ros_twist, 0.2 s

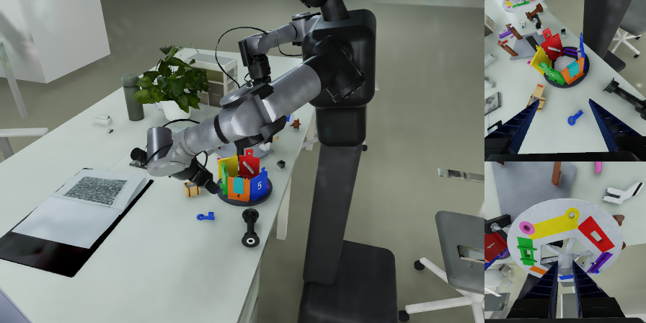R 253 -223 167, -20 3 -98, -17 -99 0, 28. L 331 273 133, -25 -68 -69, -85 50 -19, 102. Camera -52 1177 834, 25 -80 -54, -96 -29 0

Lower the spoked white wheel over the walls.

right_twist: {linear: {x: 0.007, y: 0.267, z: 0.040}, angular: {x: 0.02, y: 0.02, z: -0.47}}
right_gripper: {position: 0.013}
left_twist: {linear: {x: 0.000, y: 0.000, z: 0.000}, angular: {x: 0.00, y: 0.00, z: 0.00}}
left_gripper: {position: 0.103}
